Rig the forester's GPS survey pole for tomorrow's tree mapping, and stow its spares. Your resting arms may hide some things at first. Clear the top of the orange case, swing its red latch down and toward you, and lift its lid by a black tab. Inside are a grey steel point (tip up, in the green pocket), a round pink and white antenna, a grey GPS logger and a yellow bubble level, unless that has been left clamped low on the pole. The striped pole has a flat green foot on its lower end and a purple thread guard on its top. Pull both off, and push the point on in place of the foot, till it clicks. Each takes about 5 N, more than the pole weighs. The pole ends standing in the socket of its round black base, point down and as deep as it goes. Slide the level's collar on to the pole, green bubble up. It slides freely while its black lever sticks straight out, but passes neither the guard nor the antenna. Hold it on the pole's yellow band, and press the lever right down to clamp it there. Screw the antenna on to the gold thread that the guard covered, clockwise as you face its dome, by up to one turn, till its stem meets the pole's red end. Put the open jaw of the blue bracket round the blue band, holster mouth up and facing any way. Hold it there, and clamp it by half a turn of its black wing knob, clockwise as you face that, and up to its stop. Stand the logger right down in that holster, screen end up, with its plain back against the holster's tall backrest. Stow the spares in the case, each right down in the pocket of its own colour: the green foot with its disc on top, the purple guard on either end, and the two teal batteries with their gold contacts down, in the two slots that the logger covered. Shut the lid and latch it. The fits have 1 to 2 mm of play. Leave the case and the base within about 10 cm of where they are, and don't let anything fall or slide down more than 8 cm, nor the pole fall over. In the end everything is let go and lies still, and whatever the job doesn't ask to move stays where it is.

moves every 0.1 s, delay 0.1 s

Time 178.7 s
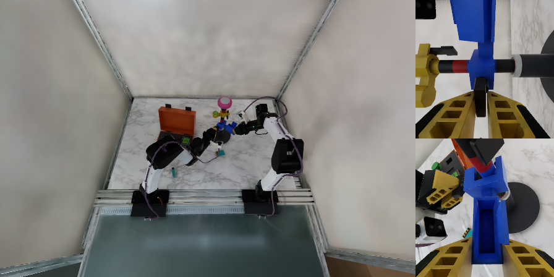C560 R545706383425565516553543573027 L521707386556499583499600502010

L506500498501503501491
L506500498501503501491
L506500498501503501491
L506500498501503501491
L506500498501503501491
L505500498501503501491
L505500498501503501491
L505500499501502501491
L505500498501503501491
L505500499501502501491
L505500499
L505500499501502501491
L504500499
L504500500
L504500500
L504500500
L504500499
R500500501501499500519 L504500499501502501533
R500500501501499500519 L504500500501502501533
R500500501501499500517 L503500500500502500524
R502502502 L499502499
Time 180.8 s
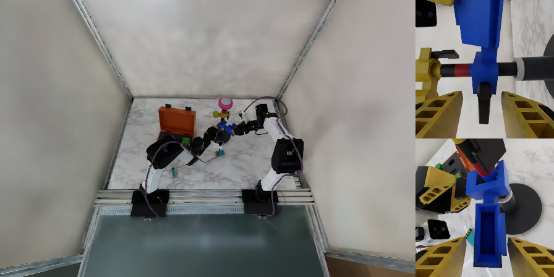C560 R545706383424563515552544573045 L522707386558499582496600505041

R503503502 L497503499498499498500
R503503502 L496502500498499497500
R503504501 L496502500498498498500
R503504501 L496502500498498498500
R503504501 L497501499498499498500
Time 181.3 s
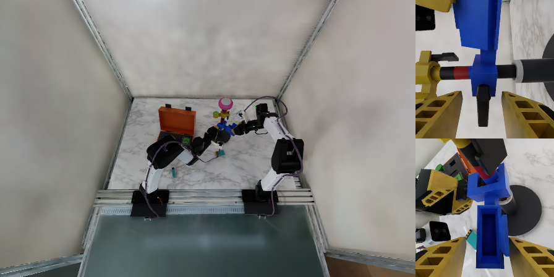C560 R545705383424563516551543574045 L523707386559499581496600505041

R503504501 L496501500
R510498496498500498500 L497501500
R517491491496500499500 L498500500
R523484495496505500500 L490502492498497499500
R527480500496511502500 L481506485496496498500
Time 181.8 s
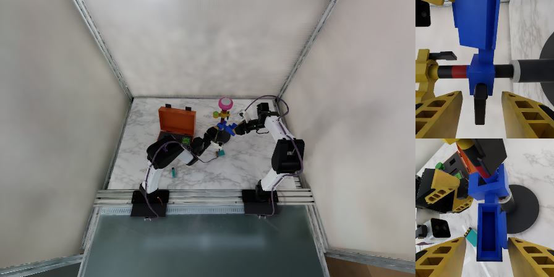C560 R547703383425564516551542575045 L522708385559500581497600502041

R526481495492521506500 L473514479486493496500
R523478490489530509500 L472515475479491494500
R522484470482540517500 L468520474468488492506
R522493458478547523500 L464521477461486490506
R521505451477548529500 L460513483459483486509
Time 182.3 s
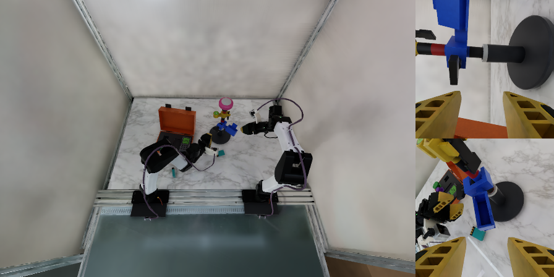C560 R558696377428561533568553551045 L512716376553518583501598478046

R518509452480547533500 L457513485457481486506
R514512461486539533500 L456520486455479487508
R511513469490532531500 L452526487452477489506
R507509482494522525500 L454526487451474490509
R504507489497515520500 L459518486451472489506
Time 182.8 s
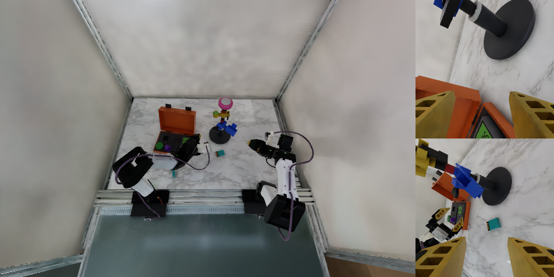C560 R566702356436549560562579501045 L497719371539549578530573439059

R501502496499508513500 L461513484450468488507
R499500500500504509500 L460512481449464489500
R498499502501501506500 L459511479447459492500
R499500502501500505500 L460511477446456494500
R499501501501500505500 L463515479446454498500
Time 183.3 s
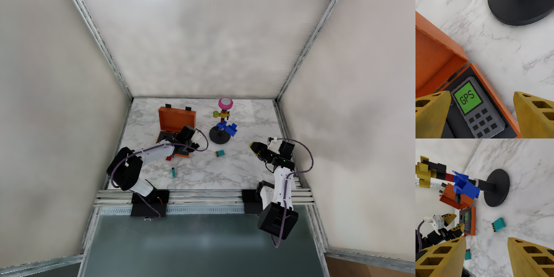C560 R567703354438544565553585493045 L484720373521581555569527433067

R499501501501500504500 L464516479447454502500
R499502501501500504500 L472513482454460504500
L477508485461466505500
L483505484471475505500
L487502485477483504500
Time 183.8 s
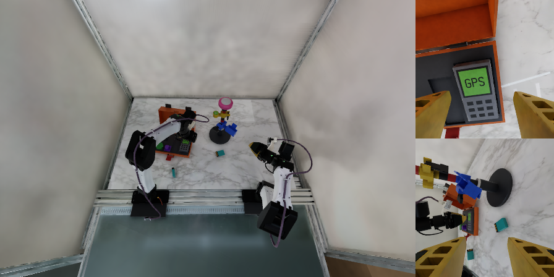C560 R567703354436541565549587494045 L476725378504599517596501471067

L490499482484490503500
L492497484488495502500
L493496484491498502500
L494496487492499501500
L494496489493500501500
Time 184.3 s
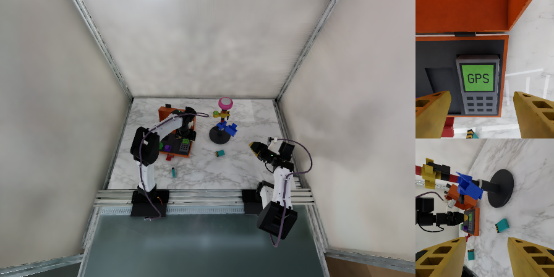C560 R567703355436540565549587495045 L474726377501600506598500483067

L495496490493500501500
L495497490494500501500
L495499491495501501500
L496500492496501501500
L498500495
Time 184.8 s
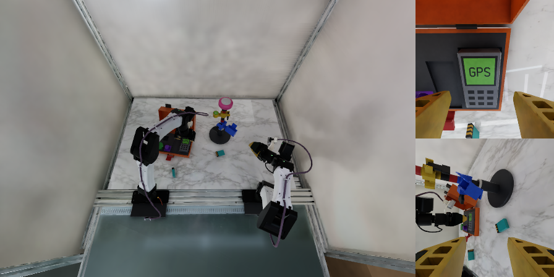C560 R567703355436540565549587494045 L473725375501600502599500484067

L499500498
hold
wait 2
L501508502501500500500
L501515502502499499500
L501516503
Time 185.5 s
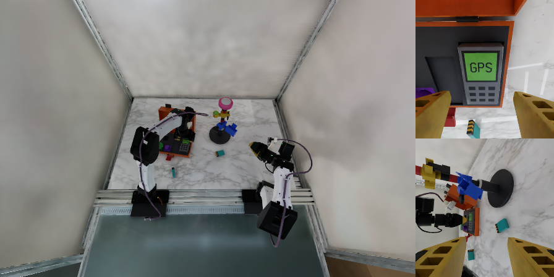C560 R567703355436540565549587494045 L473725374500600500599500484067

L501519502
L502518504503498499500
L502519504503498499500
L502516504
L501515504502499499500
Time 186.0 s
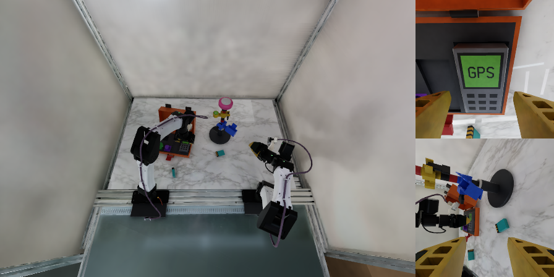C560 R567703355436540565549587494045 L472730373500600499599500484067

L501514503
L500515501501499500500
L499516500
L500513501
L500510502
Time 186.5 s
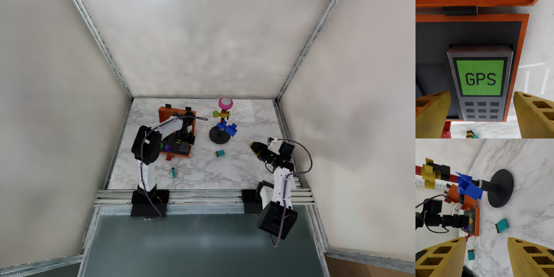C560 R567703355436540565549587494045 L472733373500600498599500484067

L501507503
L501507503
L501507502
L500507502
L500505502
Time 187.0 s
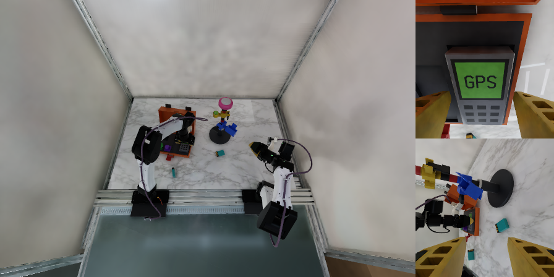C560 R567703355436540565549587494045 L472734373500600499599500484067

L501503502
L501501502
hold
hold
hold
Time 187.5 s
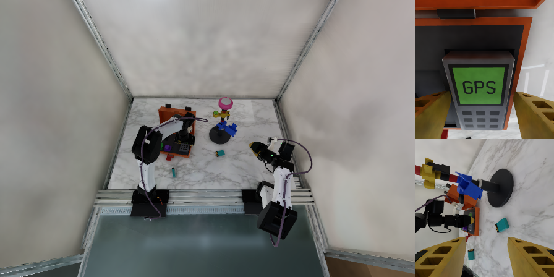C560 R567703355436540565549587494045 L473735374500600500599500484067

hold
L499500499499499500460
L499500499499500500460
L500500499499500500460
L499500500499500500460
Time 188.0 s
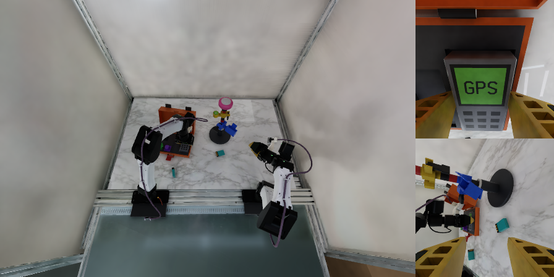C560 R567703355436540565549587494045 L472735374500600500599500485054

L499500500499500500460
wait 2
L497489496498500501490
L495479492496500502490
L499468501502502502490
L504459513508503500490
L521451515519511498490
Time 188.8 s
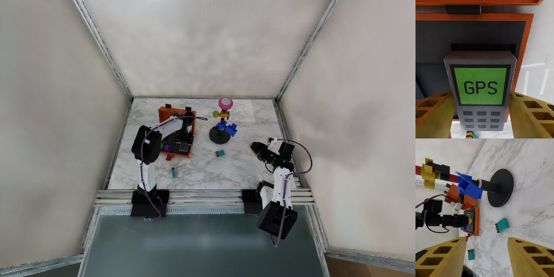C560 R567703355436540565549587494045 L472732374500600498599500485054

L535442513528518498490
L555430506538525496490
L570422504544528493490
L575421504546526490490
L575422507545522488490
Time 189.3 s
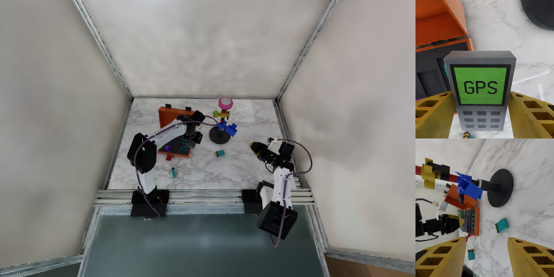C560 R567703355436540565549587494045 L489716372506596526592504462054

L574423508542518485490
L576420508541515483490
L578416508539513480490
L582409508538512477490
L585405512536511474490
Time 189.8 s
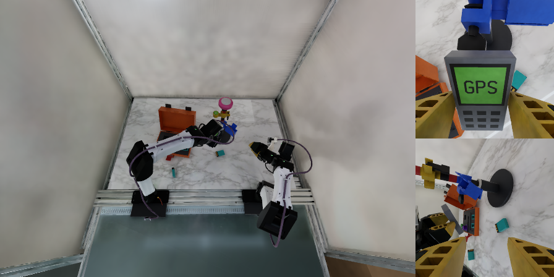C560 R567703355436540565549587494045 L517700369528579554580512441054

L588409513533511474490
L578426518529511478490
L568439519526511481490
L547452524522508484490
L535458526519507485490
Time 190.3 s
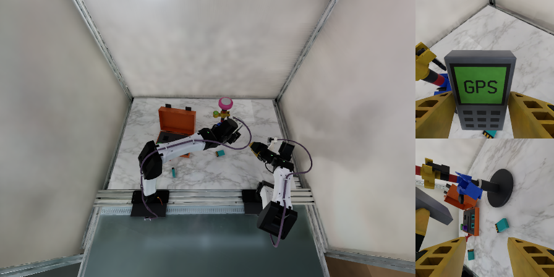C560 R567703355436540565549587494045 L544685372549557566572516433054

L524463524515505486490
L517466524513504487490
L513469522511503487490
L513473520510502488490
L512478517509502489490
